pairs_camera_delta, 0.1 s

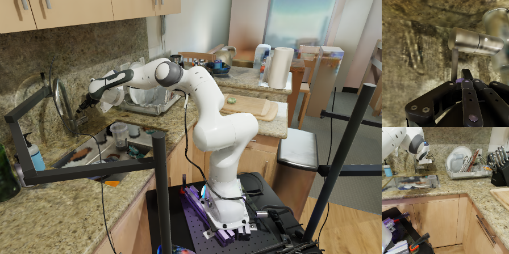R -638 -91 1313, -77 53 35, -8 46 -89, 0. Camera 845, 1 -87 -49

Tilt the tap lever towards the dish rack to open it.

position x=+3 y=-11 z=+19 rotation rx=+1.5 ry=+0.5 rz=-0.3
